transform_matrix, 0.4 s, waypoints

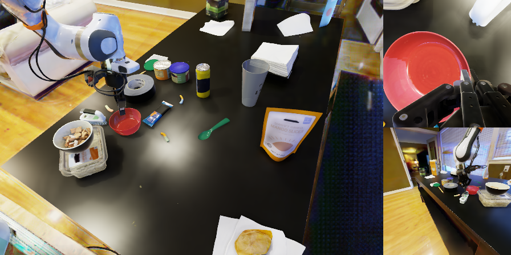R 541 13 38, -29 -5 -96, 60 77 -22, 4. Camera 114 -525 614, 59 32 -74, 42 -90 -5
matrix: -0.744 0.603 -0.288 0.541 0.641 0.766 -0.053 0.013 0.188 -0.224 -0.956 0.038; gripper: 0.004

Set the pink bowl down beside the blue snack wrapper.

matrix: -0.746 0.603 -0.282 0.541 0.642 0.764 -0.064 0.011 0.177 -0.229 -0.957 0.037; gripper: 0.000
